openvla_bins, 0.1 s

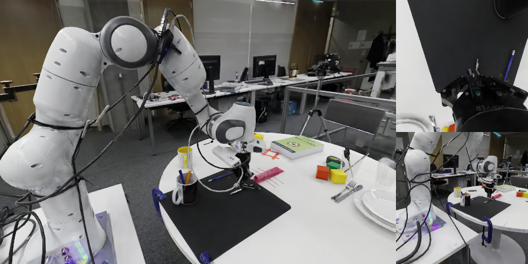R 175 215 832, 4 92 38, -46 -33 83, 12. Camera 578, -3 -93 -36

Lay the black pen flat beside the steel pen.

128 134 130 128 129 128 1
